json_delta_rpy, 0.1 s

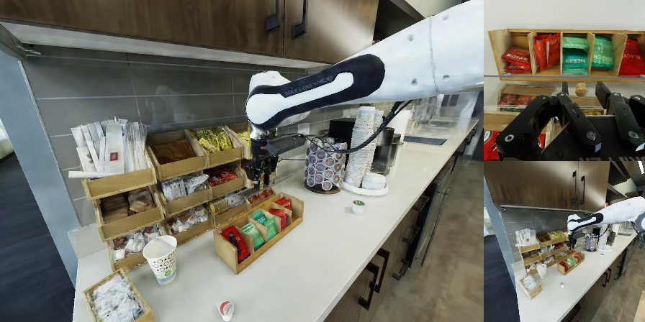R 699 87 212, 7 -3 -100, -15 99 -4, 44. Camera 242 452 493, 80 -50 -32, -54 -84 -4

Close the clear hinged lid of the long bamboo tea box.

{"arm": {"grip": 0.46}}
